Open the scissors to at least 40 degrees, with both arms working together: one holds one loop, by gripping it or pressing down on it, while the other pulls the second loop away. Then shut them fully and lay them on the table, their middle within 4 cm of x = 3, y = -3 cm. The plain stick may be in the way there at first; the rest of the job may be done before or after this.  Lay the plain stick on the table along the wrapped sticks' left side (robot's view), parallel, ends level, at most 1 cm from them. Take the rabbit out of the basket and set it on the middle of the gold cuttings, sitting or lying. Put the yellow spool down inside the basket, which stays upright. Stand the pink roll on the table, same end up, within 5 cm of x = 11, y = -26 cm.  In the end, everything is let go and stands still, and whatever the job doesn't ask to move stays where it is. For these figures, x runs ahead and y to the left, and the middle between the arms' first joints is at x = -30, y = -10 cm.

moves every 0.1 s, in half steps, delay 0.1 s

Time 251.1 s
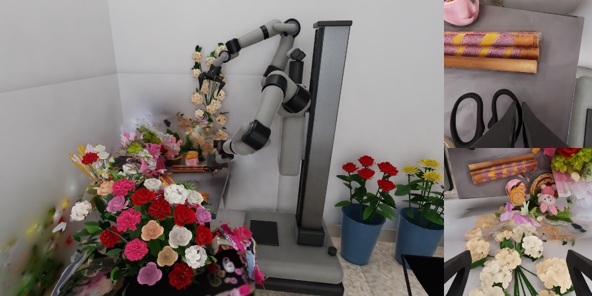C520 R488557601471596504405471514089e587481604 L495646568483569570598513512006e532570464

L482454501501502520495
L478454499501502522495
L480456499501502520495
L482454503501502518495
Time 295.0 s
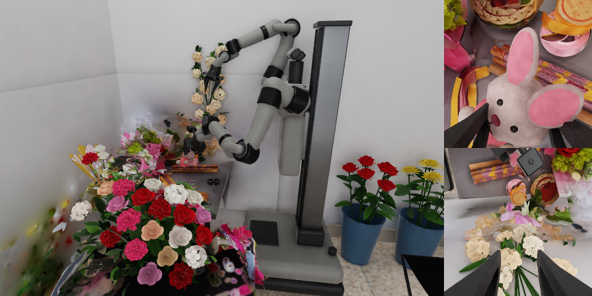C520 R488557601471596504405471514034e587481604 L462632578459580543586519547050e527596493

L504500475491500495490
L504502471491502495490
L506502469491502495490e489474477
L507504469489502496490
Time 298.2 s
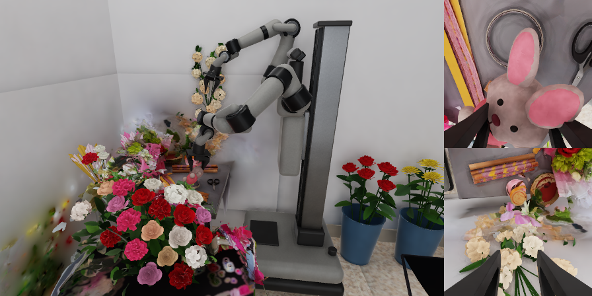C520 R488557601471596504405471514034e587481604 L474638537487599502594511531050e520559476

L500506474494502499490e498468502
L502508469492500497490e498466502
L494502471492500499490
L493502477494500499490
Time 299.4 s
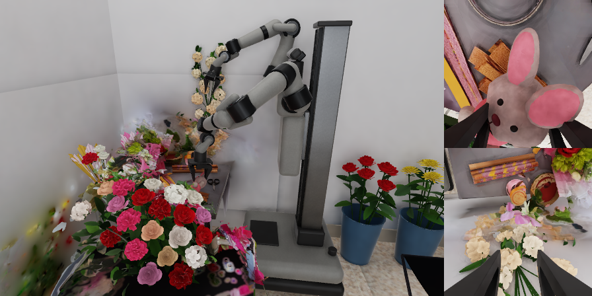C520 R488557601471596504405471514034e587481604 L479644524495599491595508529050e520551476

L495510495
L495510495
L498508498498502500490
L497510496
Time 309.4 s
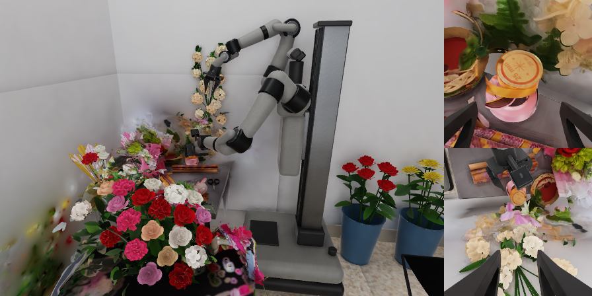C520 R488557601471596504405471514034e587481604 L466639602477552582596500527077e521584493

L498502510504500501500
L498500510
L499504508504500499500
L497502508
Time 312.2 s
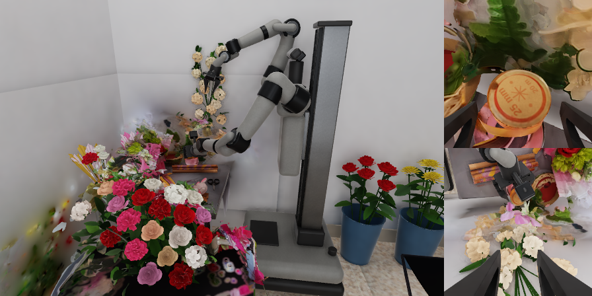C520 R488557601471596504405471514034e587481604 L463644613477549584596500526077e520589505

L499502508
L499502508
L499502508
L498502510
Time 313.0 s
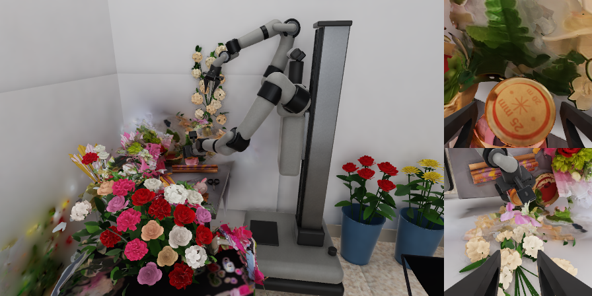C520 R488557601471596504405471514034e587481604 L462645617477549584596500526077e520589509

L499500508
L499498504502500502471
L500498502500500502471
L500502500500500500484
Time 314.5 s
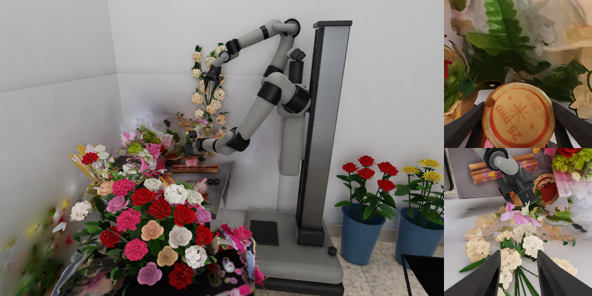C520 R488557601471596504405471514034e587481604 L461644618476548584596500528060e520589511

L478486499500486500490
L471494498498480498490
L468494501500478498490
L481496505500484500490
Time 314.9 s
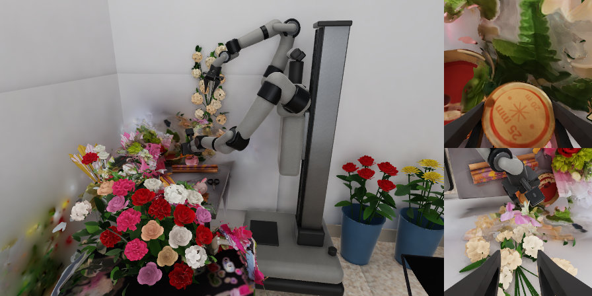C520 R488557601471596504405471514034e587481604 L455641618467548581593501538060e520589512

L482502503500484498490
L474502500500480498490
L470498500500476498490
L484498504500484498490
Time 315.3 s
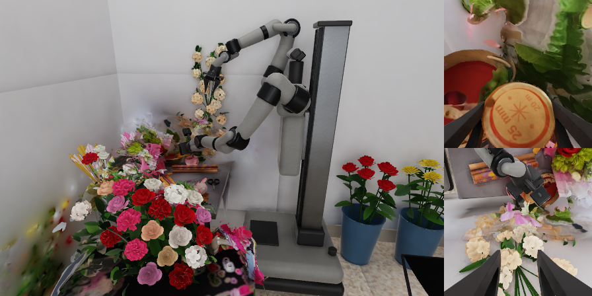C520 R488557601471596504405471514034e587481604 L450641617456548576587501549060e521590515

L484498504500486498490
L474502500500480498490
L469500498500476500490
L484498504500486500490
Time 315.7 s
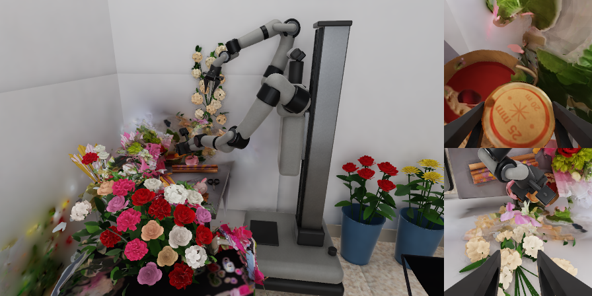C520 R488557601471596504405471514034e587481604 L445641617447548570580500560060e521590519

L485496506500486500490
L476498502500482500490e510508529
L478498503500482500490e511510531
L486500504500484498490
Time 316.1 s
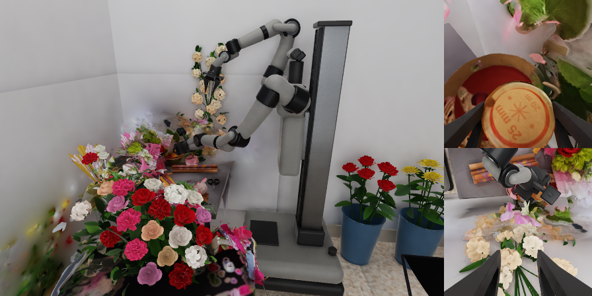C520 R488557601471596504405471514034e587481604 L440640617439547564572500569060e522591524

L495502505500490498490
L490502501500492500490
L486504500498490500490
L484502500500488500490
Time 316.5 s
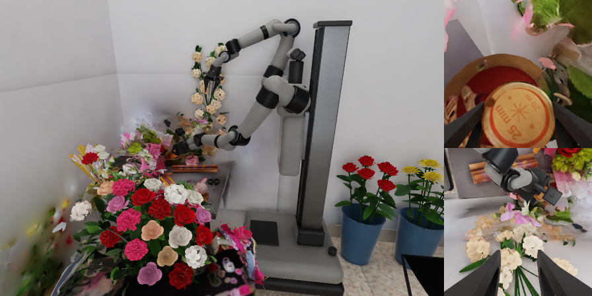C520 R488557601471596504405471514034e587481604 L438642617435549559567500574060e523591529

L487496506502490500490e508502525
L489496506500492500490e509504523
L495504505500492500490
L495502507500494500490
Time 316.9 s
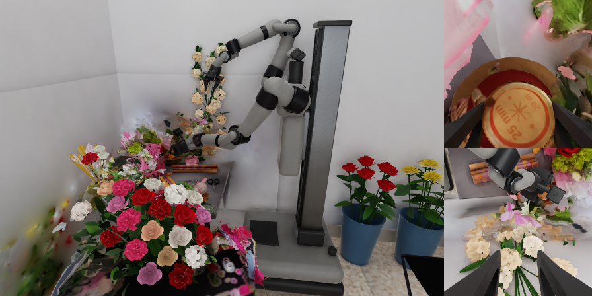C520 R488557601471596504405471514034e587481604 L435642617431548554562500578060e524590533

L494502503500494500490
L492498503
L494498503
L496502503e506502511
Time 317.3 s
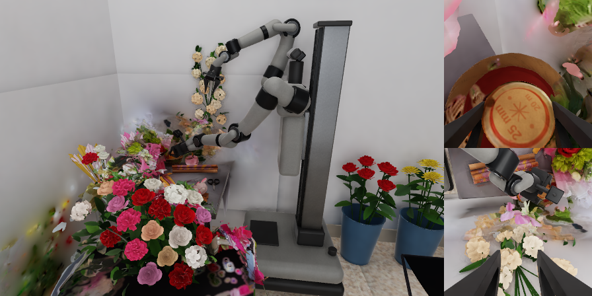C520 R488557601471596504405471514034e587481604 L434645617430549552560500580060e524589536

L494504503502498500490e506502513
L499506506
L501504510
L499504506
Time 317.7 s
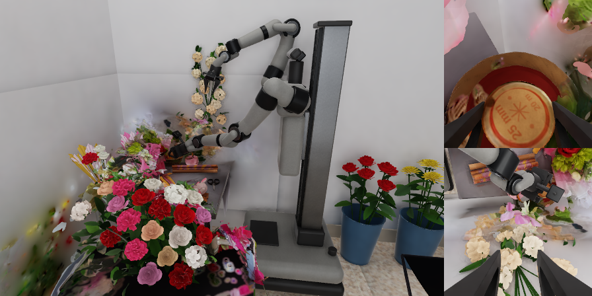C520 R488557601471596504405471514034e587481604 L433646616429549551559500581060e524589538

L497502507
L499498506
L501496506
hold
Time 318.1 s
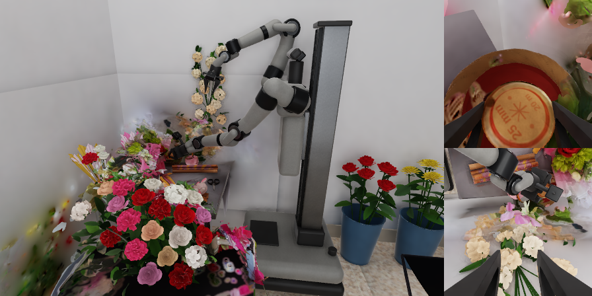C520 R488557601471596504405471514034e587481604 L433647617429548551558499581060e524588540

hold
hold
L500498502500498500514
L500498502500498500509
L500498502500500500506
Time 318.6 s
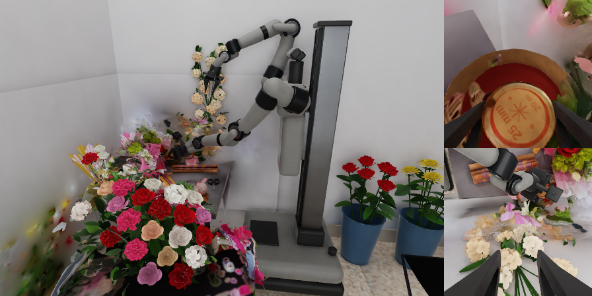C520 R488557601471596504405471514034e587481604 L433647617429549552559499581065e524588540

hold
hold
hold
L507494493
L516488487
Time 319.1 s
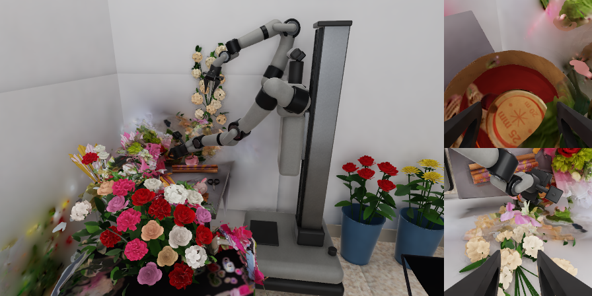C520 R488557601471596504405471514034e587481604 L433647618429548552559499581069e524587540

L519490477
L512502472
L521514477495504497521
L525508480495508495521e521540465
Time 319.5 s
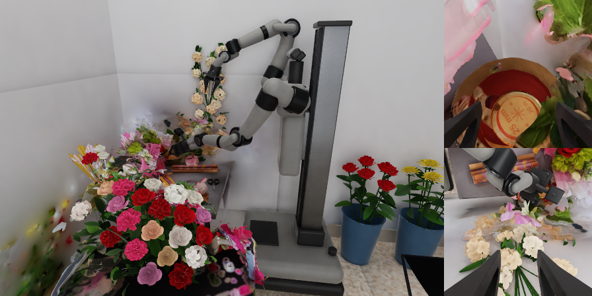C520 R488557601471596504405471514034e587481604 L436642616429547553559500580073e526594531

L527502480495510497512e525542464
L530506481495510497500
L529510479493512495500
L532512483495516493500
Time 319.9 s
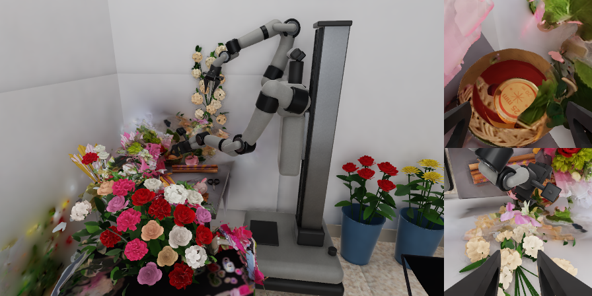C520 R488557601471596504405471514034e587481604 L441640612433550555564501576089e529599525

L530508483495518495500e513520468
L532512483493518495500e516520469
L527512488495514495500
L526516484493516495500
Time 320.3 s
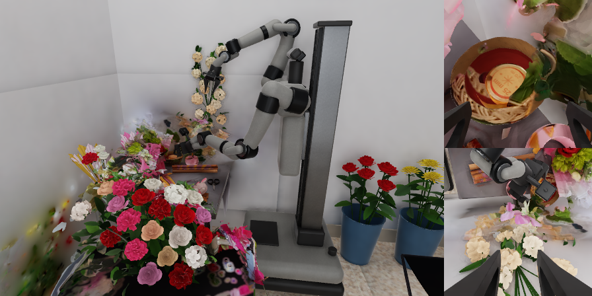C520 R488557601471596504405471514034e587481604 L446640610441553561573502568089e530602518

L530514487493520495500
L528508486493520495500
L521504489495514497500
L521506491495514497500
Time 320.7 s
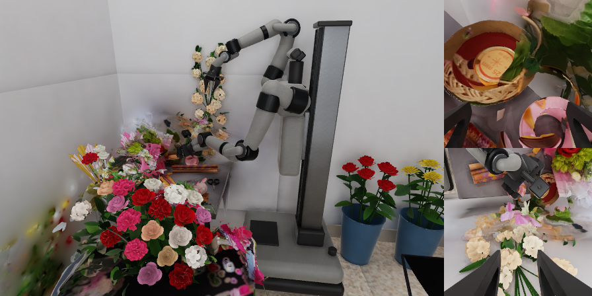C520 R488557601471596504405471514034e587481604 L451643608450557565580502559089e529602512

L525508490495516495500
L525506488495516495500
L521506489495514497500
L519508493495512497500
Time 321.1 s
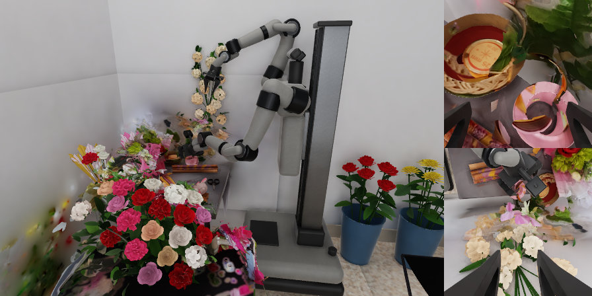C520 R488557601471596504405471514034e587481604 L455643606458560568586502551089e528601508

L519506493495512497500
L519504493497512496500
L517504493497510496500
L515506492495508497500
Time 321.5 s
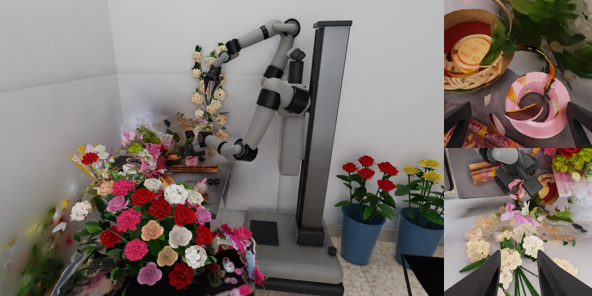C520 R488557601471596504405471514034e587481604 L458644605464562570590502544089e527599505

L516506496497508496500
L514504496497508496500
L514504496497508496500
L516504496497508496500
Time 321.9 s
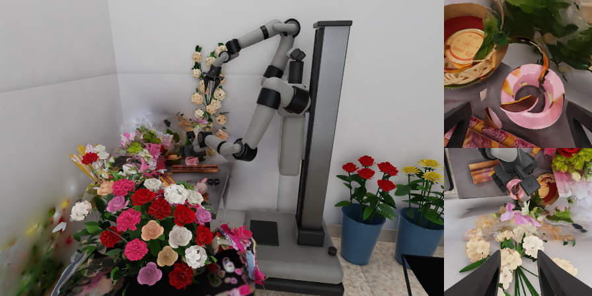C520 R488557601471596504405471514034e587481604 L460644604468564570592501540089e527598503

L514504496497508496500
L513506494497508496500
L513504494498506498500
L515504494498506498500
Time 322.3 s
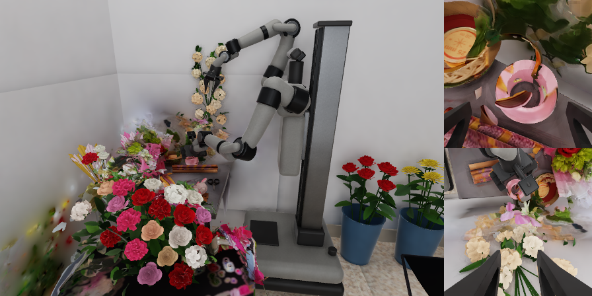C520 R488557601471596504405471514034e587481604 L462644603472565571593501536089e526597502

L516506496497508496500
L513506494497508496500
L511504494497506496500
L510504497
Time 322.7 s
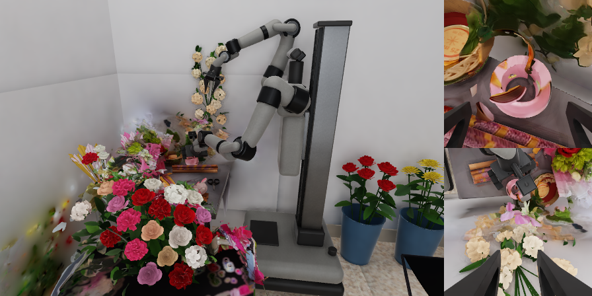C520 R488557601471596504405471514034e587481604 L464645602476566571595501532089e525596500

L508502499
L506502499
L506504499
L506506499
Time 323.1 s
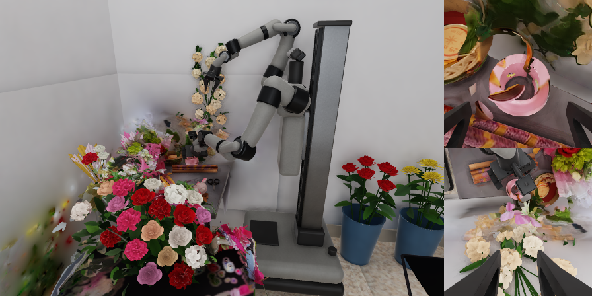C520 R488557601471596504405471514034e587481604 L464644602476566571595500531089e525596500

L506506499
L506504499
L504502497
hold
hold
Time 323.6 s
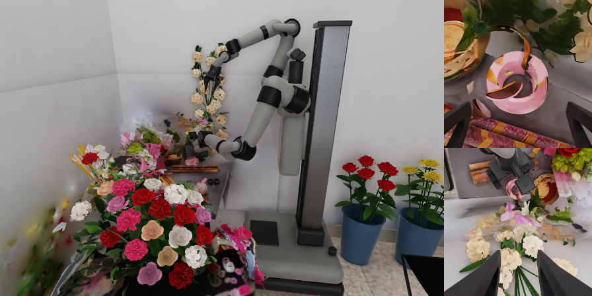C520 R488557601471596504405471514034e587481604 L465645602477567571595500531089e525596500

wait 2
L497506508
L496514515
L495514519
L495506523
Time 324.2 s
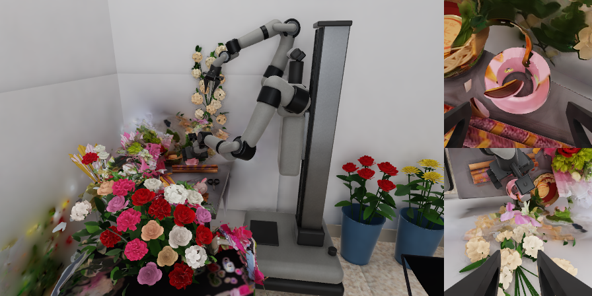C520 R488557601471596504405471514034e587481604 L464647603478568570595499531089e525596501

L493504521
L495506519
L494504517
L494502517
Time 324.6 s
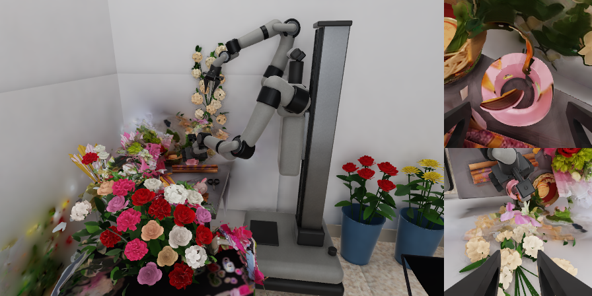C520 R488557601471596504405471514034e587481604 L463649605478568570595499531089e525596505

L494502515
L494502513
L494502511
L494500511
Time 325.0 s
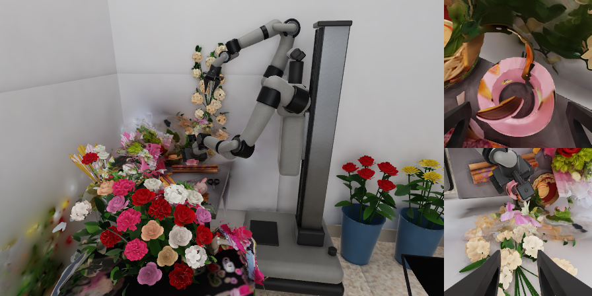C520 R488557601471596504405471514034e587481604 L463651607478568570595499530089e525596507

L496500511
L496500513
L494502511
L494502511
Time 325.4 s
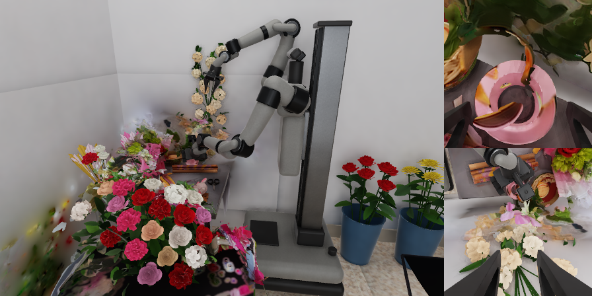C520 R488557601471596504405471514034e587481604 L463652609478568570595499530089e524596509

L494502511
L492502513
L492502513
L494500511
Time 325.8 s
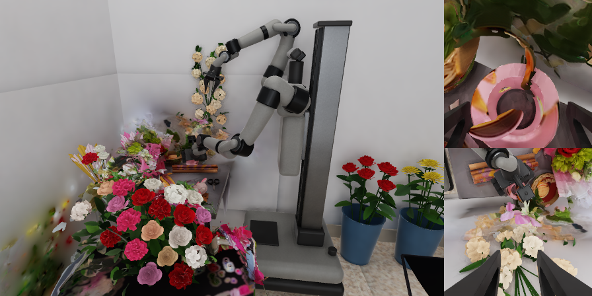C520 R488557601471596504405471514034e587481604 L462653610478568570595500530089e524596511

L495498507502500502478
L495496505502500502478
L494498503502500502490
L494496503502500502493
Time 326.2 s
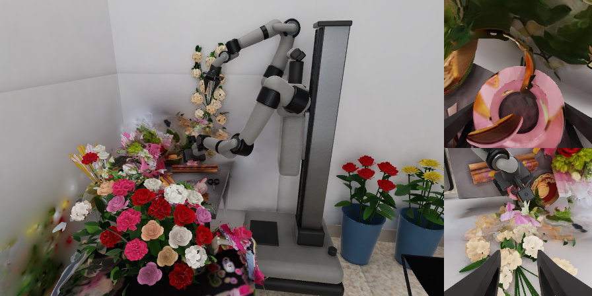C520 R488557601471596504405471514034e587481604 L462654611478568570595499530075e524596512

L494496503500500502493
L496496503500500502493
L498498502
L498498502
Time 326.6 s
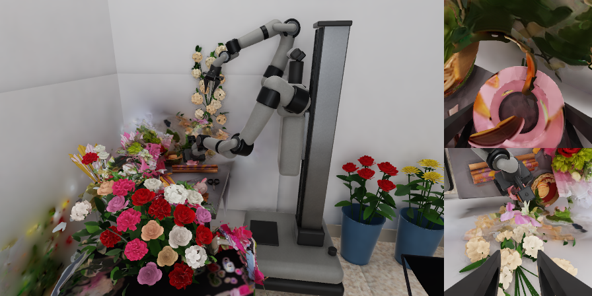C520 R488557601471596504405471514034e587481604 L462653611478567571595500530075e524596512

L498498500
hold
L508492499
L518484499
L524482496
L519498491
L521508489
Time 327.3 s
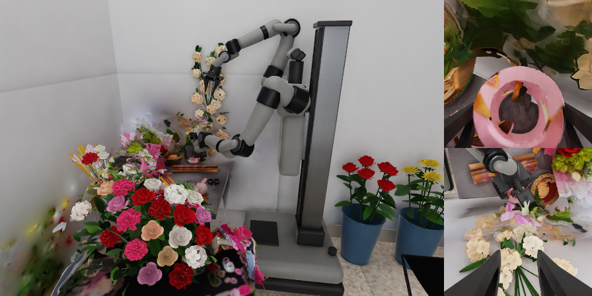C520 R488557601471596504405471514034e587481604 L464649612477565572596501529075e525596510

L529510490
L537510492498502498490
L535510491
L531510489
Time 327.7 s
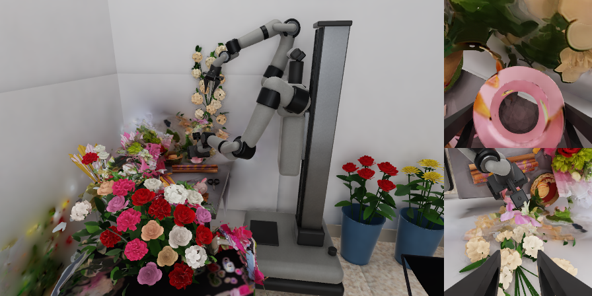C520 R488557601471596504405471514034e587481604 L469649612478566572596501529075e526598507

L531510491498502498490
L531510491
L525510490
L523510491
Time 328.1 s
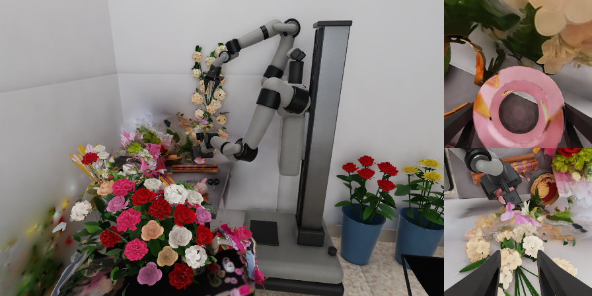C520 R488557601471596504405471514034e587481604 L473649611479565572596501528075e528599505

L523508493
L523508493
L521510493
L519510493
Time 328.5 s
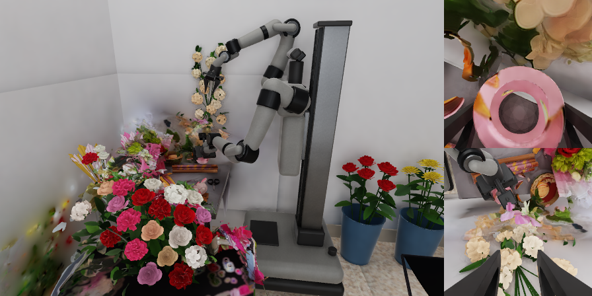C520 R488557601471596504405471514034e587481604 L477649611478565572596501528075e529600503

L519510493497502496490
L517508493
L517508493
L518508495
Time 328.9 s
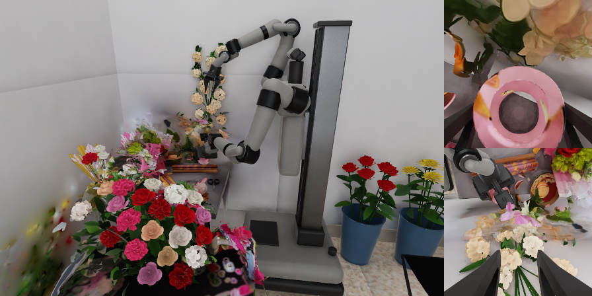C520 R488557601471596504405471514034e587481604 L479649610479566573596501527075e530601502

L515512494
L511514494
L511516494
L511516494
